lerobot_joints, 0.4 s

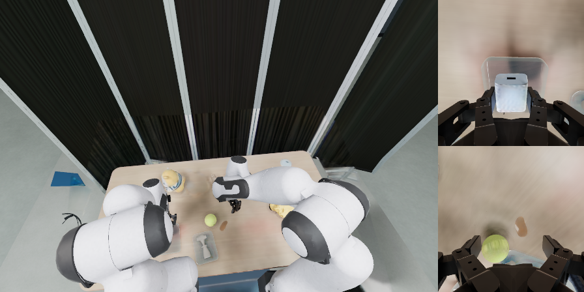R joints 22 3 9 -144 21 139 16, 350 5 121, -22 15 -96, -72 -69 6, 83. L joints 15 -7 0 -167 3 145 -41, 262 323 70, -26 -3 -97, 14 -99 -1, 41. Camera -82 46 1112, 65 -1 -76, -2 -100 -1
{"right_j1.pos": 21.6, "right_j2.pos": 2.5, "right_j3.pos": 9.4, "right_j4.pos": -144.4, "right_j5.pos": 20.8, "right_j6.pos": 138.6, "right_j7.pos": 16.2, "right_grip.pos": 98, "left_j1.pos": 14.6, "left_j2.pos": -7.2, "left_j3.pos": 0.1, "left_j4.pos": -167.0, "left_j5.pos": 3.3, "left_j6.pos": 144.9, "left_j7.pos": -41.5, "left_grip.pos": 48}

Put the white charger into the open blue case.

{"right_j1.pos": 25.4, "right_j2.pos": 6.4, "right_j3.pos": 13.3, "right_j4.pos": -141.5, "right_j5.pos": 17.8, "right_j6.pos": 141.5, "right_j7.pos": 13.9, "right_grip.pos": 98, "left_j1.pos": 14.6, "left_j2.pos": 0.8, "left_j3.pos": 0.1, "left_j4.pos": -166.2, "left_j5.pos": 4.5, "left_j6.pos": 152.0, "left_j7.pos": -41.8, "left_grip.pos": 1}
